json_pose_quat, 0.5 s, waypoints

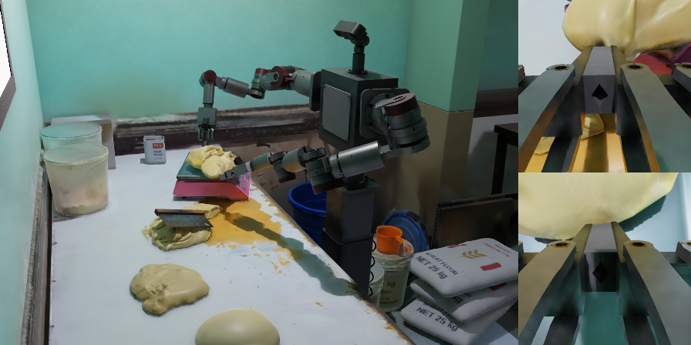R 378 -583 169, 19 36 -92, 88 -47 0, 0. L 383 -267 155, 37 -80 -46, -91 -42 0, 0. Camera 943 1674 907, -32 -88 -34, -94 35 0
{"right": {"position": [0.378, -0.583, 0.169], "rotation": [0.106, -0.839, -0.504, -0.176], "gripper": 0.000}, "left": {"position": [0.383, -0.267, 0.155], "rotation": [0.278, 0.720, -0.462, 0.437], "gripper": 0.000}}

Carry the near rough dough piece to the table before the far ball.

{"right": {"position": [0.375, -0.528, 0.168], "rotation": [0.136, -0.827, -0.497, -0.225]}, "left": {"position": [0.381, -0.218, 0.161], "rotation": [0.246, 0.748, -0.483, 0.383]}}
